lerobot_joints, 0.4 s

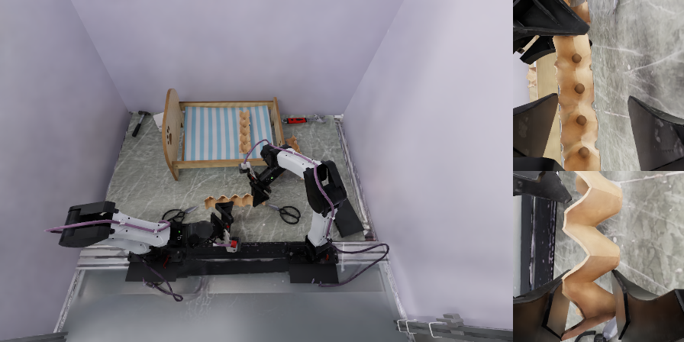R joints 28 107 71 -62 -54 -60, 197 -63 81, -45 67 -58, 85 12 -51, 42. L joints -84 66 12 30 -27 57, 134 24 95, 54 -76 -35, -49 5 -87, 80. Camera -193 -20 974, 51 -5 -86, 0 -100 6
{"right_j1.pos": 28.1, "right_j2.pos": 107.2, "right_j3.pos": 71.3, "right_j4.pos": -61.7, "right_j5.pos": -53.5, "right_j6.pos": -59.7, "right_grip.pos": 49, "left_j1.pos": -83.8, "left_j2.pos": 66.4, "left_j3.pos": 12.4, "left_j4.pos": 30.1, "left_j5.pos": -27.4, "left_j6.pos": 57.1, "left_grip.pos": 92}

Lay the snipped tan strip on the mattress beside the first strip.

{"right_j1.pos": 28.1, "right_j2.pos": 107.2, "right_j3.pos": 71.3, "right_j4.pos": -61.7, "right_j5.pos": -53.5, "right_j6.pos": -59.7, "right_grip.pos": 46, "left_j1.pos": -84.6, "left_j2.pos": 66.2, "left_j3.pos": 12.9, "left_j4.pos": 34.2, "left_j5.pos": -29.6, "left_j6.pos": 57.2, "left_grip.pos": 93}
